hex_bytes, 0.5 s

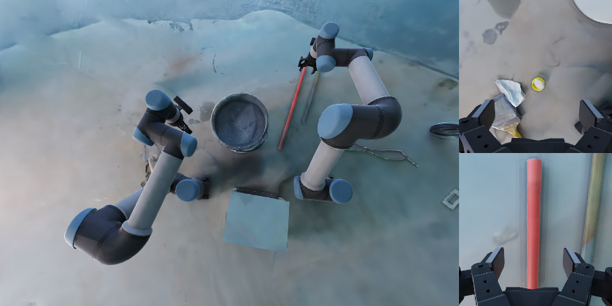R 382 997 642, 1 100 0, 95 -1 -31, 60. L -315 817 252, -4 100 -5, 74 0 -68, 85. Camera 1118, -9 99 14, 100 9 0

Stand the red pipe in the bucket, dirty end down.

6DF7F997A8008008004AE800800800800800800002
